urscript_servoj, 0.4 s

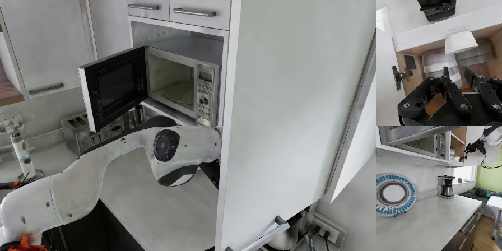R joints 0 -14 -21 -96 26 150 -19, 620 -238 638, 93 -8 -35, 17 96 23, 34. Camera 21 -594 1058, 59 65 -48, 74 -67 0
servoj([-0.0013, -0.2414, -0.3592, -1.6839, 0.4539, 2.6095, -0.3255])
rq_move(155)

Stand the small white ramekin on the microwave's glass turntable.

servoj([0.0272, -0.1810, -0.4111, -1.6149, 0.5472, 2.5728, -0.4207])
rq_move(153)
